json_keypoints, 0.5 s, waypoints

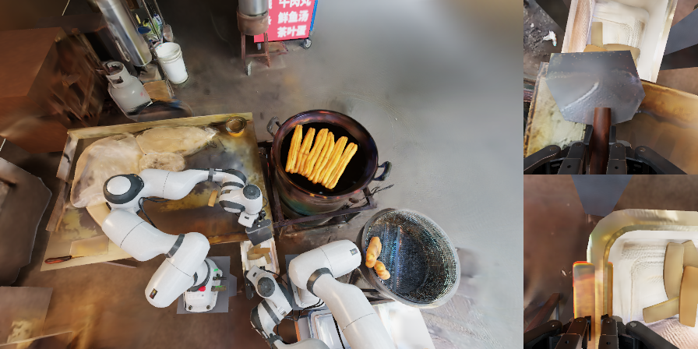R -22 -43 25, 13 2 -99, 98 12 13, 12. L 240 5 173, -8 1 -100, -33 94 4, 20. Camera -80 -31 1335, 46 -1 -89, -3 -100 0
{"right": {"points": [-37.2, -44.8, 143.8, -37.2, -44.6, 22.8, -6.1, -40.7, 26.9]}, "left": {"points": [250.0, 3.7, 292.4, 233.2, 24.2, 173.6, 246.5, -13.3, 172.0]}}

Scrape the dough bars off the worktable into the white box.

{"right": {"points": [-36.9, -44.9, 143.9, -31.3, -43.9, 23.6, -11.6, -41.4, 26.2]}, "left": {"points": [279.7, 49.3, 323.9, 258.7, 57.3, 205.6, 267.3, 39.0, 204.5]}}
